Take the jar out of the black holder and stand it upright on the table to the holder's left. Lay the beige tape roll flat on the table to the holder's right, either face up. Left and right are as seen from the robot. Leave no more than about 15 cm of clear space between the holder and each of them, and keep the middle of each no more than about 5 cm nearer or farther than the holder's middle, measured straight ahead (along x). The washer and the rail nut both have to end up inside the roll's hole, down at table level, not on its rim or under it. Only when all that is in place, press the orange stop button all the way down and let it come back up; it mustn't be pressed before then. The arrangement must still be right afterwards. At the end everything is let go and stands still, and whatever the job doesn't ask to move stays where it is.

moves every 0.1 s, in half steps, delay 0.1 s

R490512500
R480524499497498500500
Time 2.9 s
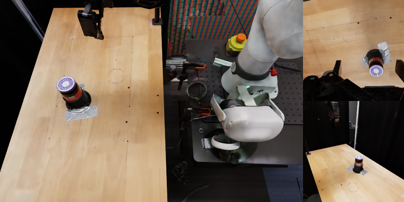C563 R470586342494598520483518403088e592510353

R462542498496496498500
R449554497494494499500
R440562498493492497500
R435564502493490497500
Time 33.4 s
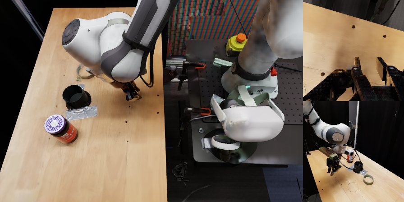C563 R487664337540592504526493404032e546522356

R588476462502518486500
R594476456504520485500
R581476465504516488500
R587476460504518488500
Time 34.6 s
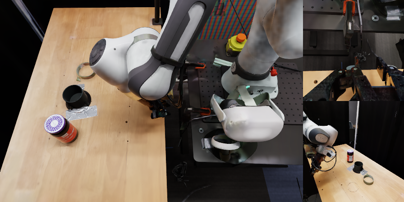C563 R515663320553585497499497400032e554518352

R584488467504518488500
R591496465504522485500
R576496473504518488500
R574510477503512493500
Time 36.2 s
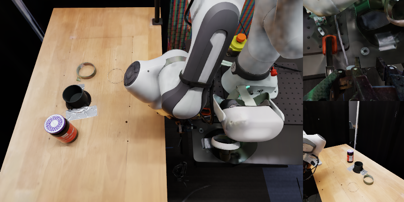C563 R539672311560580494487502401032e554518348

R520506491
R517502493
R514498492
R514498492
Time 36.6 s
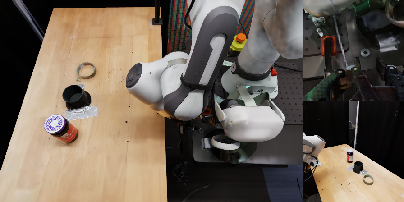C563 R540674311560580494487502401032e553519348

R513498494
R511498495
R506498498
R503496500
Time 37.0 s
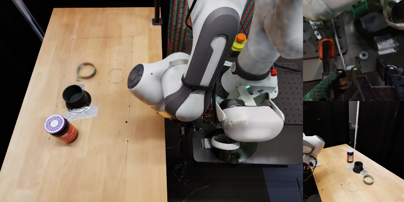C563 R541674310560579493486501401032e553519348

R501496502
R500496503
R500496503
R500496503
R498496501
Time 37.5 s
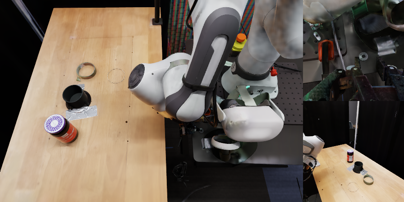C563 R542674310560579492486501401032e554519348

hold
hold
hold
hold
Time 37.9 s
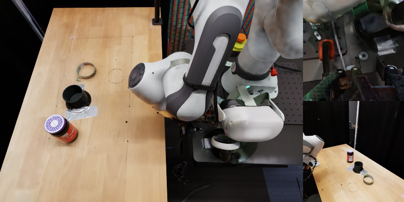C563 R542673310560580492486501401032e554518348

hold
R512516499
R520532498
R528544495
R530550494
R523544491
R519540489
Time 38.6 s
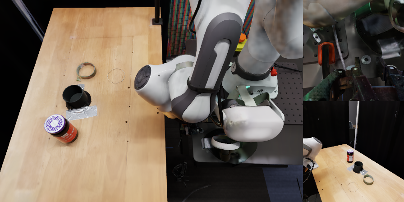C563 R545677310559580492486501401032e552519348

R516534488
R512528489
R510522490
R507520490
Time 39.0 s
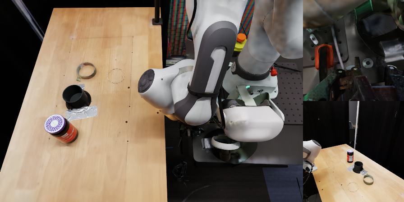C563 R547681310559580492486501401032e549521347

R506516491
R504514492
R504512492
R503512493
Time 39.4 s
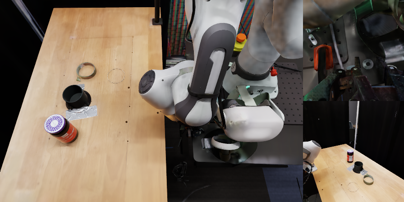C563 R548681310560580492486501401032e548522347

R504516492
R507520493
R507522493
R507522495
R505518497
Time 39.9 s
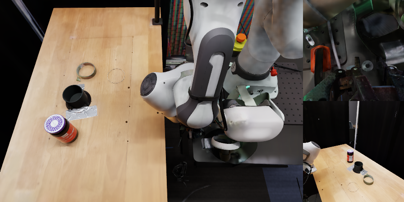C563 R549683309560580492487500401032e546523346

R502516496
R500512497
R498508497
R498506497
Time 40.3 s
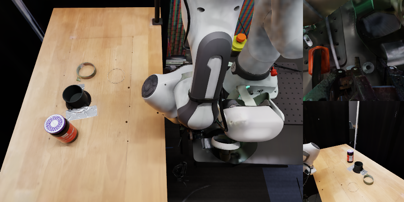C563 R550685309560580492486501401032e545524346

R498506497
R498506497
R498506497
R498506497
R498506497
R498506497500502500468
R498506497500502500468
R498506497500502500471
R497502500500500500480
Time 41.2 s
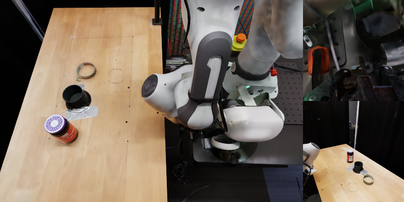C563 R550685309560580492486500401019e545524346

R497502500500500500481
R497502500500500500481
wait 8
R497496500
R497492500
R496482501
R494472502
R479448505
R466426507
R440394513
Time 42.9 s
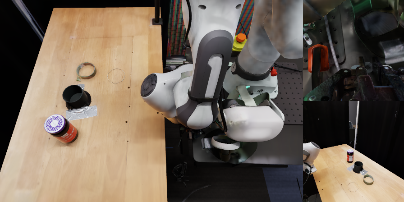C563 R548683308559580492486500401019e547523346

R421372520
R406374533
R402386545503496500490
R407416556504494502490
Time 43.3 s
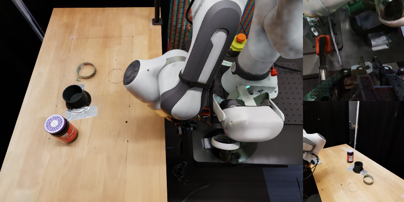C563 R536669309558581490486498401019e556517349

R415442560504490502490
R446464548503490500490
R449478549503490500490
R445486554503488500490
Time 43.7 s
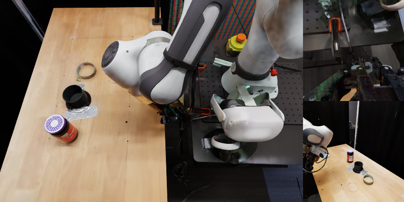C563 R522662315555583492489498401019e559516351

R456488546502490499490
R449492549502490499490
R439494553502488499490
R452494546503490498490
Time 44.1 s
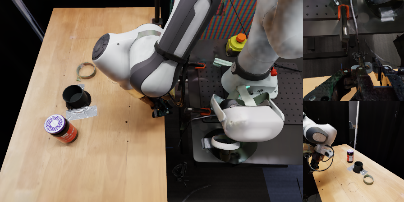C563 R514661320552585495494498400019e557516352

R446494548502490499490
R439496553502488499490
R451494545502490499490
R444494549502490499490
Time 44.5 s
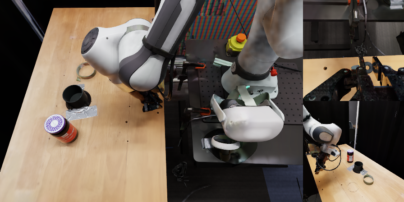C563 R505661326549587497498497400019e553518354

R438494554502488499490
R452494546503490498490
R444496549502490499490
R439496553502488499490
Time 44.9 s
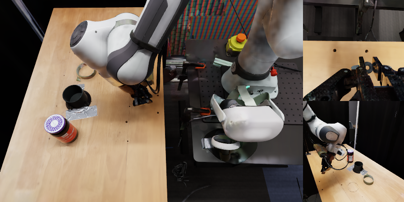C563 R496661331546589499503497400019e550520355

R452496546503490498490
R445496551502490499490
R438496554502490499490
R452496546502490499490
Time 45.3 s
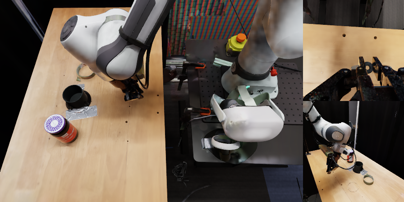C563 R487662336543590500508497400019e546522357

R445496551502490499490
R439496556503488500490
R452496546503490498490
R445496551503490498490
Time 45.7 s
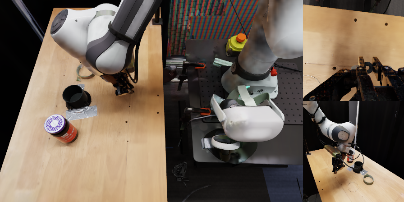C563 R478662341539592502512497401019e543524358

R438498554503490500490
R450496548502492499490
R444498552502490499490
R437498557503488500490
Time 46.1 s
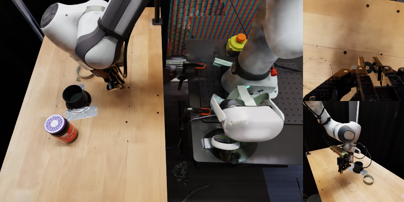C563 R469662347536593503517497401019e539527360

R450498548503490498490
R445498551502490499490
R439498556503490500490
R451498549502492499490
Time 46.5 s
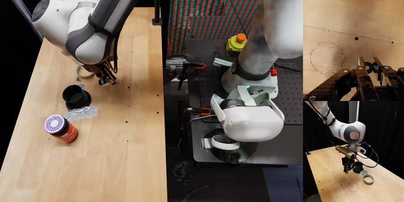C563 R460662352533594505522497402019e535530361

R444498552503492500490
R437498557503490500490
R450498548503492498490
R444500552502490499490
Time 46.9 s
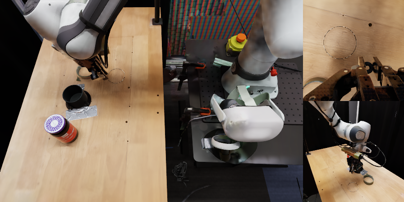C563 R451662357529596506526498403019e532533363

R437500557503490500490
R451500549502492499490
R445502554503492500490
R439506556503490500490
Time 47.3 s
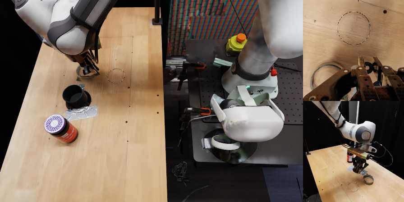C563 R442663363525596506530498405019e528537364

R451504549503492498490
R450512548503492498490
R452518546502492499490
R454520545502492499490
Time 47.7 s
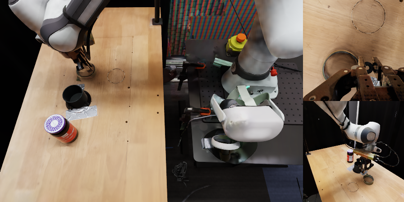C563 R434664367522597508534499406019e524541366

R467516540503494498490
R474518536
R480518531
R482518530
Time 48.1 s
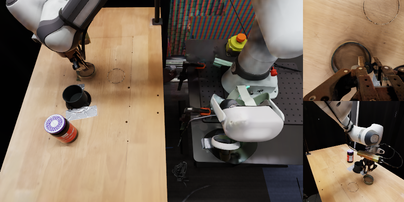C563 R428667371521598508537500407019e521546367

R486516529
R488514528503500493490
R491512529503500493490
R492510527503500493490
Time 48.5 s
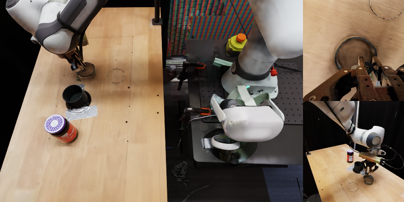C563 R425670372520598508537500407019e519550367

R492510527504500495490
R496508525504500495490
R502504523503500493490
R503500522503500493490
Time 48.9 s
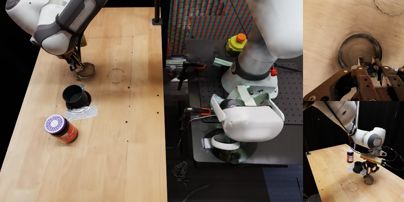C563 R424672373520598508537500407019e517553368

R505496521503500493490
R507496520504500495490
R509496520504500495490
R507496517
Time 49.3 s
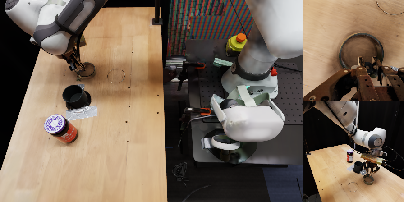C563 R423672374521597509537500407019e517553368

R505498511
R501498504
R500500497
R499500496
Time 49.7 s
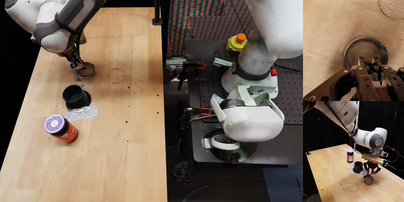C563 R424672376523597510537501407019e517554369

R499500496
hold
hold
hold
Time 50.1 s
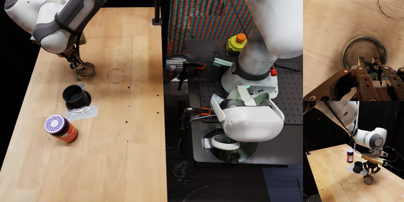C563 R424672375523597510537500407019e517554369

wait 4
R500512497
R498524494
R498534494
R497536495
R493534497
R489522498
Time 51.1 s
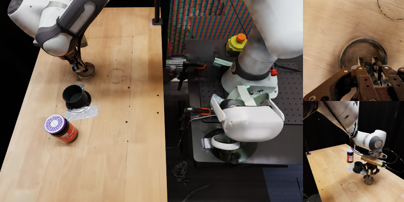C563 R425676375524597509538499407019e516556369

R486520498
R486518498
R486522498
R486524498
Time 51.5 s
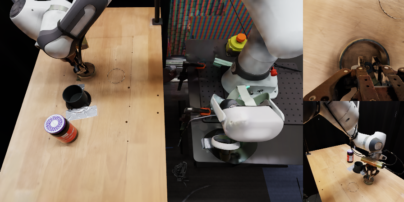C563 R426678375525596509538499407019e515557369

R486520498501502504490
R486516498501502504490
R486510498502502506490
R486506498502502506514
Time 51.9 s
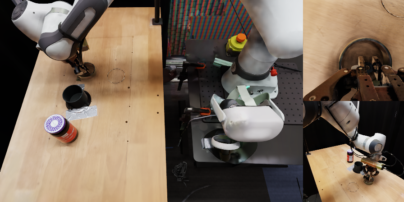C563 R425680375525596509538499407019e514559369

R489504498502502506507
R489504498502502506507
R492504499
R496504498
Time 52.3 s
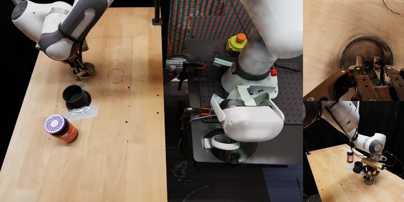C563 R424680375524597509537499407025e514559369

R499504498
hold
hold
R504500502
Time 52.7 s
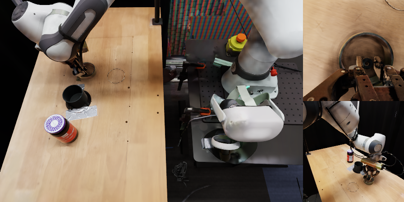C563 R423681374523597509537500407025e514559369

R505500504
R504498502
R504498502
R503496500
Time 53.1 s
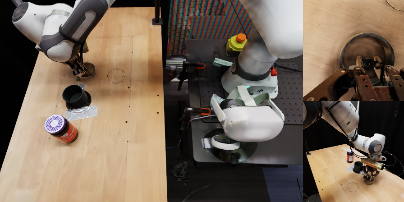C563 R424681375523597509537500407025e514559369

R502496499
R502496499
R502496499
R503496500
R503496500
R503496500
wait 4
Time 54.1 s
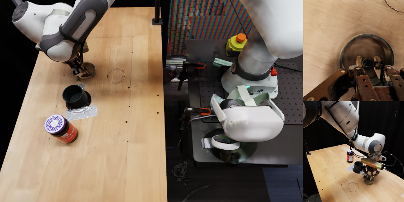C563 R424681375523597510537501407025e514559369

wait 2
R499478498
R499454498
R509420496
R523394491
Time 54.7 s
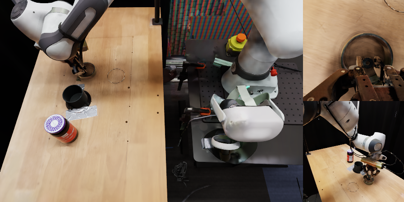C563 R423678375521597510537501407025e515557368

R555408481499502491500
R581432469498506484500
R600462461499508481500
R608484458499508481500
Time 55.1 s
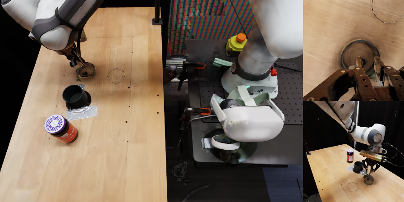C563 R428666374523597511536502407025e520548367

R609492457499508481500
R609490457500508483500
R606486456500508483500
R606484456501508484500
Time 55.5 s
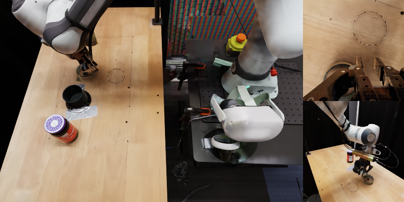C563 R442666369531595511534500406025e525541366

R604482456501508484500
R604482456501510484500
R601482455500510486500
R599480457500508486500
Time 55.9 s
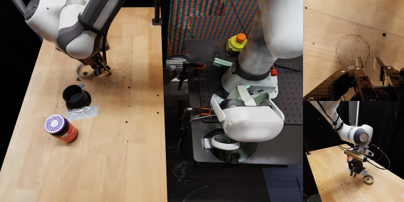C563 R456665364537592511531499405025e530535364

R598480458500508486500
R598480458501508484500
R596480456501508484500
R595480454501508484500
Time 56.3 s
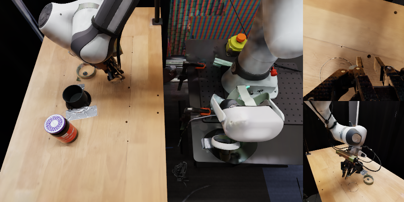C563 R470665359543590511527498404025e535530362

R594478456502508486500
R594478456502508486500
R594476456502508486500
R592476457501508484500
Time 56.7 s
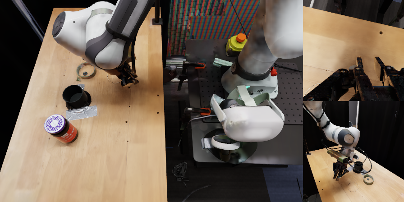C563 R484665354549586510524498403025e540526361

R591476455501508484500
R589476456502508486500
R589476456502506486500
R588474455502506486500
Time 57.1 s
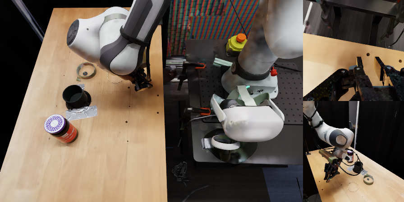C563 R498664349555583510520498402025e544523359

R588474455502506486500
R586474456501508487500
R586474456501508487500
R584474455502508486500
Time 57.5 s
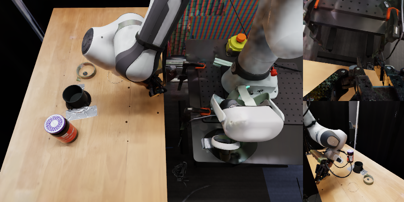C563 R513663344561579509517498402025e549520357

R584474455502506486500
R582474454502506486500
R584478455502506486500
R583482458502506486500
